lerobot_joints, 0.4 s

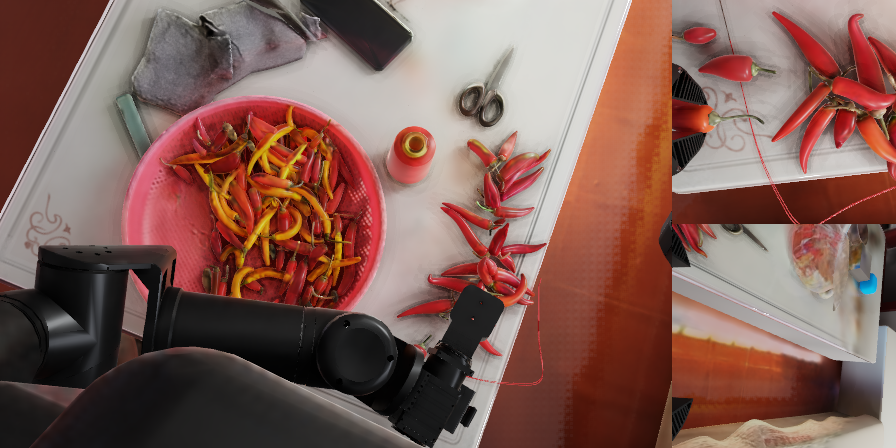R joints 10 -9 -17 -115 9 46 40, 465 -344 198, 77 22 -59, 26 -97 -2, 94. L joints -20 8 -78 -87 104 24 75, 148 -136 43, -3 -16 -99, -17 -97 16, 20. Camera 155 2 967, 17 7 -98, 37 -93 0
{"right_j1.pos": 9.5, "right_j2.pos": -9.2, "right_j3.pos": -17.3, "right_j4.pos": -115.4, "right_j5.pos": 8.9, "right_j6.pos": 45.8, "right_j7.pos": 40.4, "right_grip.pos": 100, "left_j1.pos": -20.3, "left_j2.pos": 7.6, "left_j3.pos": -77.9, "left_j4.pos": -87.4, "left_j5.pos": 104.1, "left_j6.pos": 24.2, "left_j7.pos": 74.8, "left_grip.pos": 22}

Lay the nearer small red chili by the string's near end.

{"right_j1.pos": 9.5, "right_j2.pos": -9.2, "right_j3.pos": -17.3, "right_j4.pos": -115.4, "right_j5.pos": 8.9, "right_j6.pos": 45.8, "right_j7.pos": 40.4, "right_grip.pos": 100, "left_j1.pos": -22.4, "left_j2.pos": 6.6, "left_j3.pos": -81.4, "left_j4.pos": -82.6, "left_j5.pos": 104.6, "left_j6.pos": 22.1, "left_j7.pos": 70.6, "left_grip.pos": 20}
